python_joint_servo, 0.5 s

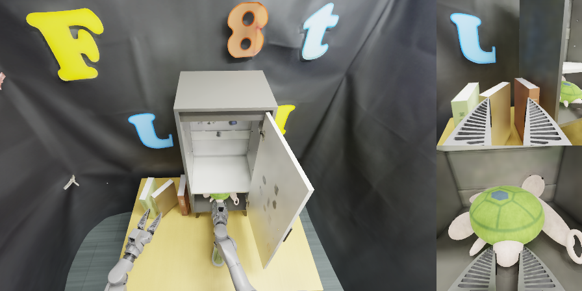R joints -72 16 -20 -92 -1 -30 -27, 649 -19 153, 88 -4 -47, -7 -100 -5, 41. L joints 110 34 -22 -109 -38 -7 -24, 516 361 295, 95 -31 -9, -31 -95 -1, 66. Camera -54 39 1400, 70 -5 -71, -6 -100 1
right.servo_j([-1.264, 0.284, -0.357, -1.609, -0.021, -0.520, -0.469])
right.gripper.move(0.041)
left.servo_j([1.916, 0.599, -0.380, -1.901, -0.664, -0.123, -0.418])
left.gripper.move(0.066)

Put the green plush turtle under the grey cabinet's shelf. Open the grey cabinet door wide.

right.servo_j([-1.236, 0.213, -0.401, -1.605, 0.084, -0.514, -0.532])
right.gripper.move(0.000)
left.servo_j([1.822, 0.638, -0.434, -1.705, -0.707, -0.059, -0.420])
left.gripper.move(0.068)
